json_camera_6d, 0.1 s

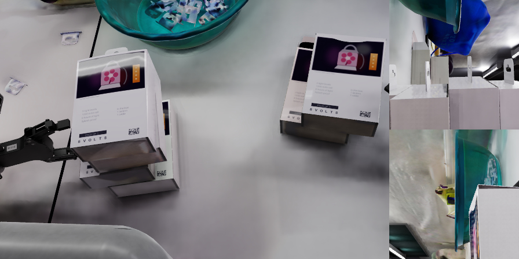R 323 -84 729, -63 -60 49, 19 49 85, 69. L -213 13 795, 96 -26 -6, -18 -48 -86, 70. Camera 751, -18 -48 -86
{"right": {"position": [0.323, -0.084, 0.729], "rotation": [0.754, -0.627, 0.195, 0.189, 0.491, 0.850], "gripper": 0.069}, "left": {"position": [-0.213, 0.013, 0.795], "rotation": [-0.195, -0.838, 0.510, -0.183, -0.480, -0.858], "gripper": 0.070}}

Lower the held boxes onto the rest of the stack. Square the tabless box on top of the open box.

{"right": {"position": [0.306, -0.084, 0.733], "rotation": [0.747, -0.635, 0.196, 0.200, 0.497, 0.845], "gripper": 0.070}, "left": {"position": [-0.199, 0.008, 0.789], "rotation": [-0.196, -0.839, 0.507, -0.184, -0.476, -0.860], "gripper": 0.070}}
